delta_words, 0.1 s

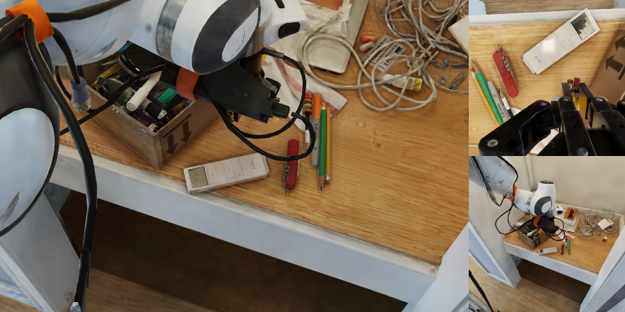R -3 790 544, -2 100 -1, -93 -1 38, 14. Camera 930, 0 86 51, 100 0 0

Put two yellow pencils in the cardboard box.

R left 64 up 22 away 9 cw 6 tipright 1 close 14
